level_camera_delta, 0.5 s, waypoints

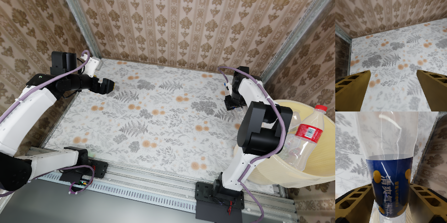R 357 649 449, 34 92 18, 93 -36 11, 57. L -288 505 484, 33 65 68, 90 0 -43, 93. Camera 751, 0 84 54, 100 0 0

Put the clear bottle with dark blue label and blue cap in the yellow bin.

R498474488499500495459 L501500500500499500501
